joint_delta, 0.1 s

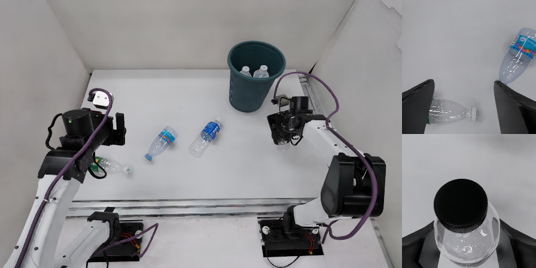R joints -4 88 57 -27 -4 -18, 351 -322 90, 54 4 -84, 25 -96 12, 52. L joints -6 51 54 -33 1 5, 288 283 245, 86 -9 -51, -14 -99 -6, 67. Camera -108 11 854, 52 -2 -86, -2 -100 1

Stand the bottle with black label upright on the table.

R533445383754472576459 L500500500500500500499
